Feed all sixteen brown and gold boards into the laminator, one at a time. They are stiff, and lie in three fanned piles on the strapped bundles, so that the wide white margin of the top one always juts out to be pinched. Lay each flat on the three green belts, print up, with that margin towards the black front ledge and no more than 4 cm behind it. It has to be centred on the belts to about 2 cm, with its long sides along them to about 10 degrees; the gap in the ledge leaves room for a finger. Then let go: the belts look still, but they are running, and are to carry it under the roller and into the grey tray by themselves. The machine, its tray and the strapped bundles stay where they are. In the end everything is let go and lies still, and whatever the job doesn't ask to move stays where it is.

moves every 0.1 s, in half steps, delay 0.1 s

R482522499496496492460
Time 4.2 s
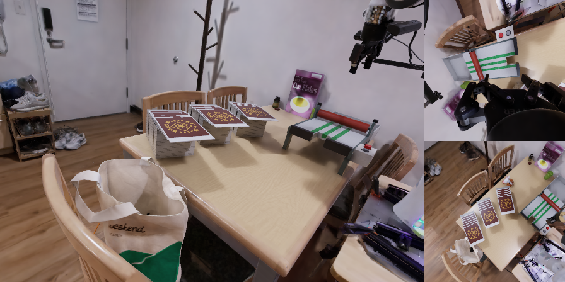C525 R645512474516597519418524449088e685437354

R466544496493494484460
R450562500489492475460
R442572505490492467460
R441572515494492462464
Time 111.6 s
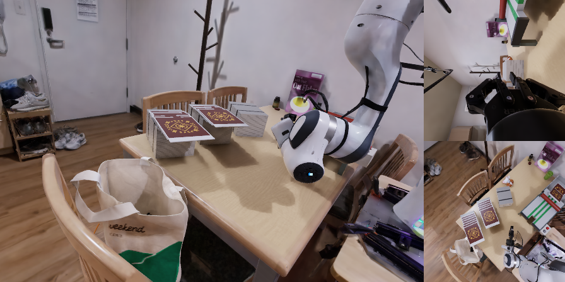C525 R575565453505499600500600501031e616454387

R407526473496462498500
R407528473496462498500
R407532475496464498500
R407536477498466496500
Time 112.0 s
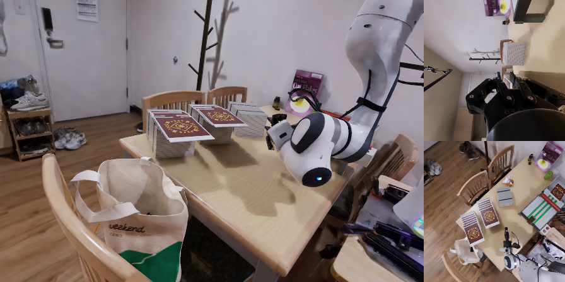C525 R561566450484499599500600501031e615455386

R407540481498468496500
R407542487498470496500
R428540494498480498500
R436540501498486498500
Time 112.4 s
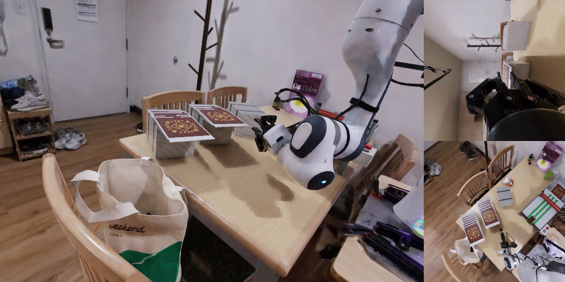C525 R549568447468499595500600501031e614456386

R440540503498490496500
R440540503498490496500
R446540503498492496500
R454540506498496496500
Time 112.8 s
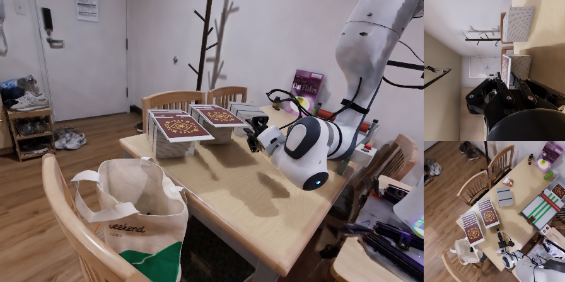C525 R542569447463499593499600501031e612459387

R462538508
R466538508
R468536508
R470536509
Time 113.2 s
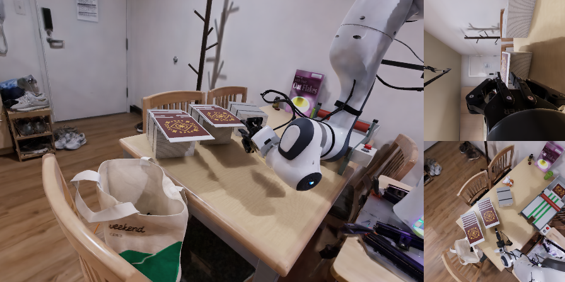C525 R538571447462499593499600501031e610461388

R470536509
R472534507
R478532505
R482530505
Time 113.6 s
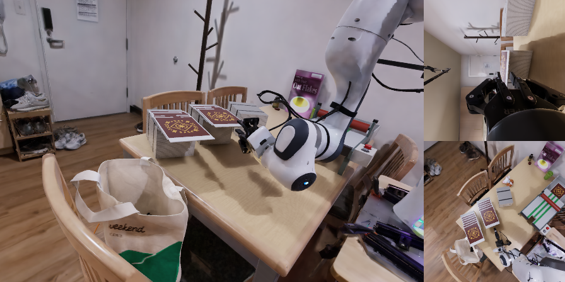C525 R536572448463499593499600501031e609462388

R486528503
R488528503
R488528503
R490526504
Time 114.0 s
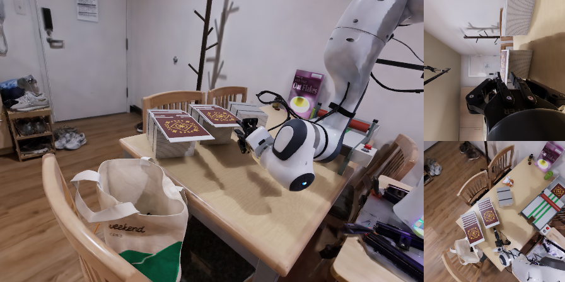C525 R535573448462499593500600501031e608463388

R490522502
R492516502
R496508500
hold
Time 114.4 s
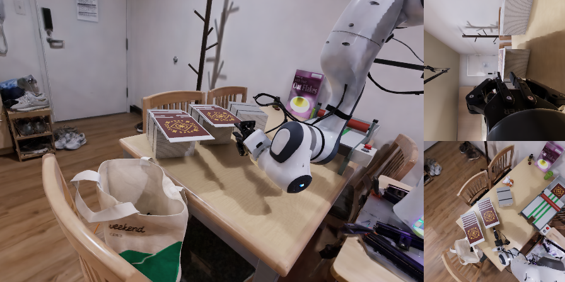C525 R534576448462500593501600500031e607465388

hold
R502496500
R504496500
R504498500
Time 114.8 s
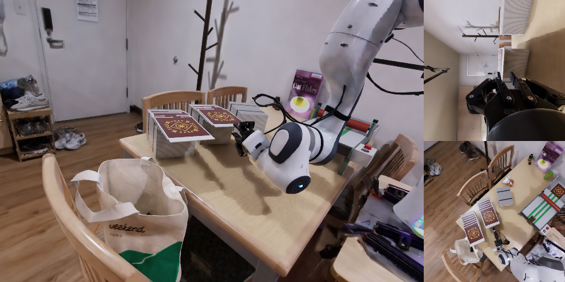C525 R534576448462500593501600501031e606465388

R504498500
R504498500
R504498500
R504498500
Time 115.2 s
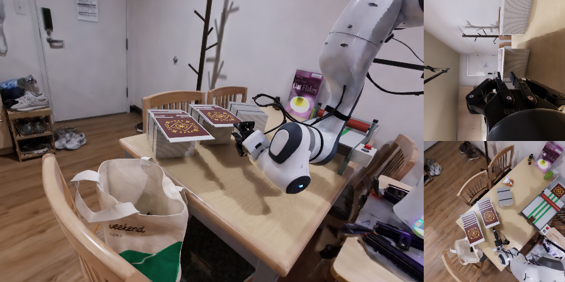C525 R534576448462500593501600501031e606465388

R504498500
R504498500
R504498500
R504498500
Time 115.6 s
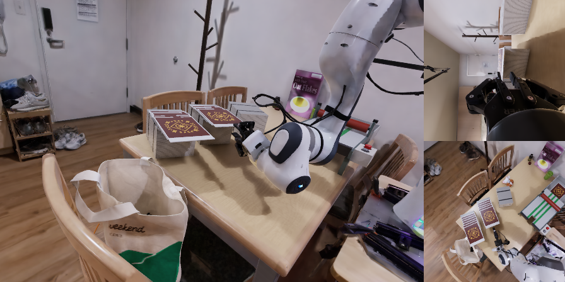C525 R534576448462500593501600501031e606465388

R504498500
R504498500
R504498500
R504498500
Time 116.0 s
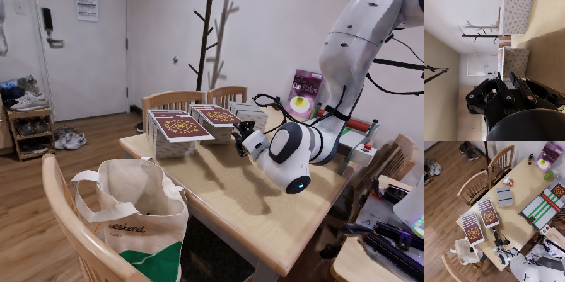C525 R534576448462500593501600501031e606465388

R504498500
hold
hold
hold
